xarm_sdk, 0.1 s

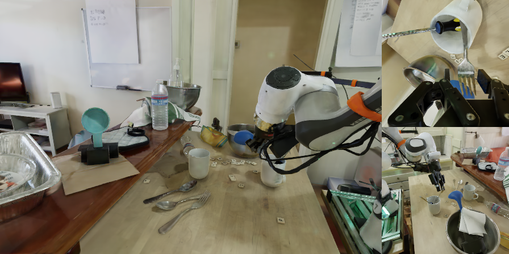R 362 -150 154, 4 -65 -75, 69 57 -45, 49. Camera 407 605 458, 26 -91 -32, -96 -28 3
arm.set_servo_cartesian([362.1, -150.5, 153.6, -149.1, 28.3, 145.5])
arm.set_gripper_position(473)

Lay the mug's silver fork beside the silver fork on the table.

arm.set_servo_cartesian([364.4, -155.9, 137.9, -150.0, 27.0, 145.6])
arm.set_gripper_position(483)
